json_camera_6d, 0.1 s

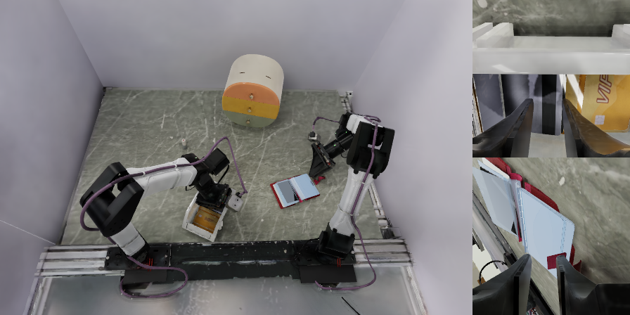R 290 61 1032, -76 55 35, 54 23 81, 24. L -80 165 947, 34 63 70, -39 77 -50, 23. Camera 938, 4 -51 -86
{"right": {"position": [0.290, 0.061, 1.032], "rotation": [-0.365, -0.807, 0.464, 0.536, 0.226, 0.814], "gripper": 0.024}, "left": {"position": [-0.080, 0.165, 0.947], "rotation": [0.856, 0.097, -0.507, -0.387, 0.772, -0.505], "gripper": 0.023}}

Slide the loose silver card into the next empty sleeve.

{"right": {"position": [0.290, 0.061, 1.032], "rotation": [-0.366, -0.807, 0.464, 0.536, 0.226, 0.814], "gripper": 0.024}, "left": {"position": [-0.095, 0.187, 0.924], "rotation": [0.875, 0.046, -0.482, -0.370, 0.706, -0.604], "gripper": 0.011}}
